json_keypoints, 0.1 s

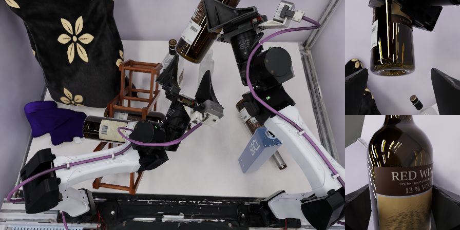R 382 -84 548, 84 29 46, 55 -45 -71, 74. L 276 -35 453, 76 -40 51, -4 -82 -57, 84. Camera -120 -7 981, 45 3 -89, 2 -100 -2
{"right": {"points": [281.8, -119.3, 492.8, 356.8, -63.0, 581.3, 408.1, -105.7, 515.0]}, "left": {"points": [184.4, 13.3, 392.2, 273.7, -77.2, 423.3, 278.3, 8.1, 483.3]}}

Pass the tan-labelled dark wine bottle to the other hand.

{"right": {"points": [282.0, -119.4, 492.8, 368.2, -72.6, 566.7, 397.0, -96.7, 529.4]}, "left": {"points": [205.3, 3.9, 407.8, 291.6, -88.4, 441.9, 297.4, -2.2, 500.6]}}
